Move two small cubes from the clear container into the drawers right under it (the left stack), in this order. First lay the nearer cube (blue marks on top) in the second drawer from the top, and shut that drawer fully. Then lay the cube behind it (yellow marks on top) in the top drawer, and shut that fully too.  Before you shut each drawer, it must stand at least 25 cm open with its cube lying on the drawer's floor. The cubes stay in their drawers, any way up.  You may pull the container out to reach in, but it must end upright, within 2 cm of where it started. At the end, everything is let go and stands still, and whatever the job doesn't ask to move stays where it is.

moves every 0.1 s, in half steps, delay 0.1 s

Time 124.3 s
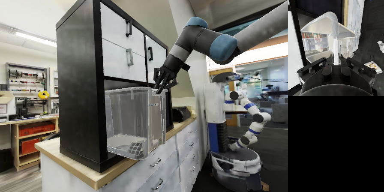C498 R518491391448576539562564455015

R460504527
R459504529
R463504526
R463504526
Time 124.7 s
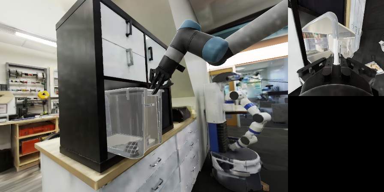C498 R513491394448576539561565455015

R463504526
R461504526
R464504525
R461504526
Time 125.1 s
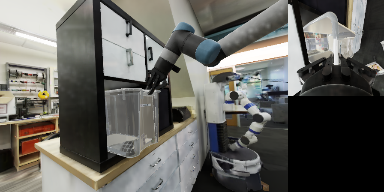C498 R509490397448576539561565455015

R461504526
R460504527
R459504529
R459504529
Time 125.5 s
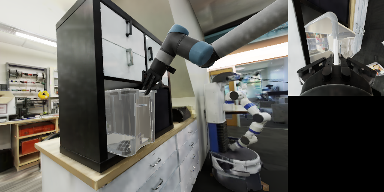C498 R504490400448576539561565455015

R463506526
R463506526
R463504526
R461504526
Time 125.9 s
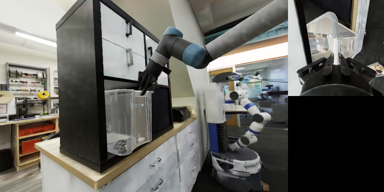C498 R500490403448576539561565455015

R460504527
R460506527
R464506525
R469506523
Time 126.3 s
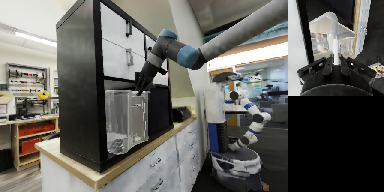C498 R495490407448576539561565455015

R473506518
R500500500
hold
R504500497
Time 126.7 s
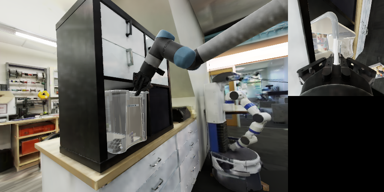C498 R493490408448576539561565455015

R506500496
R504500497
R504500497
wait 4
R503500499500500500533
R503500499500500500533
R503500499500500500533
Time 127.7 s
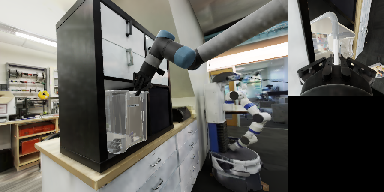C498 R493490408448576539562564455015

R503500499500500500533
R503500499500500500530
R503498499500500500515
R503496499
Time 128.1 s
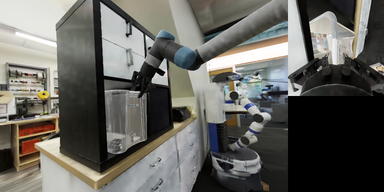C498 R493491408449577538562564454047

R502494501
R500494500
R500496500
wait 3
R506490496
R512480493
R517472488
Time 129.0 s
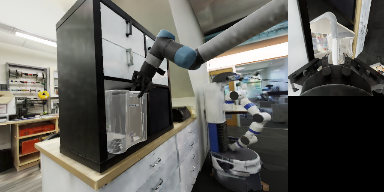C498 R494490407448577539562564455048

R520468485
R524468483500500500537
R527466482500500500537
R527466482500500500537
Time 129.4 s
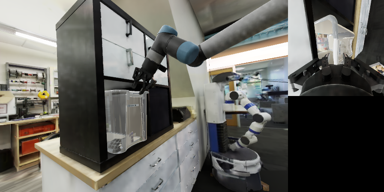C498 R496486406448576539561565455048

R527466482500500500537
R527466482500500500530
R527466480500500500515
R527466480
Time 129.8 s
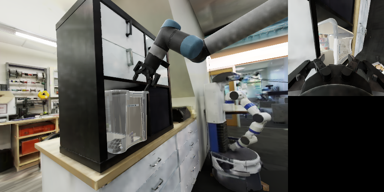C498 R499482403448576539561565455084

R527468482
R520476487
R515486492
R509494495
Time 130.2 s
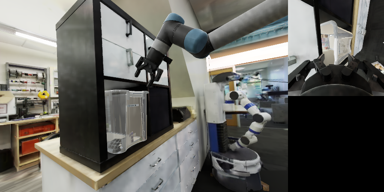C498 R502477401448576539561565455085

R505500498
R503502499
R502504501
R502504501
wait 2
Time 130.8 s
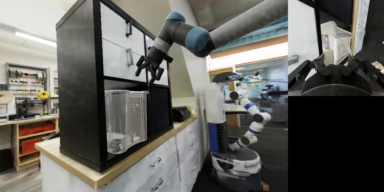C498 R503477401448576539561565455085

hold
hold
hold
hold
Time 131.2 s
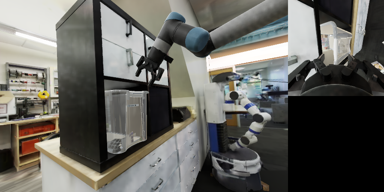C498 R503477401448576539561565455085

hold
hold
hold
hold
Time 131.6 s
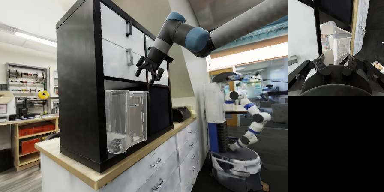C498 R503477401448576539561565455085

hold
hold
hold
hold
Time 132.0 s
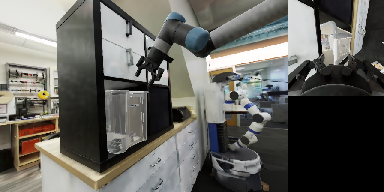C498 R503477401448576539561565455085

done
